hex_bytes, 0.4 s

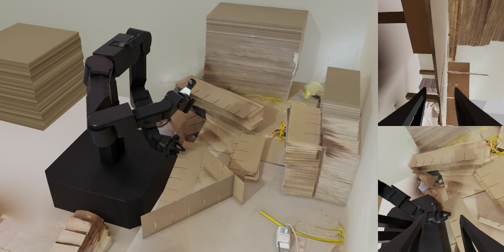R -11 884 1482, 27 53 80, 80 34 -50, 48. L -33 1275 1613, 88 11 -46, 9 -99 -6, 39. Camera 1274, 0 56 83, 100 0 0

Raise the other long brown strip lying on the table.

8008008008008008008127F482181280B8097F6FFF
